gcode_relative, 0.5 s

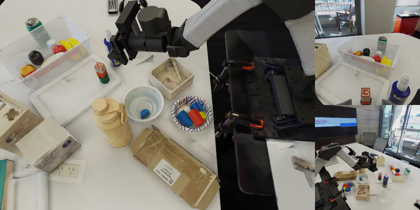R 594 -111 209, 93 -24 -28, -25 -97 -1, 53. Camera 424 341 723, 3 -45 -89, -100 -7 0

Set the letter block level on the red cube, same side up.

M2
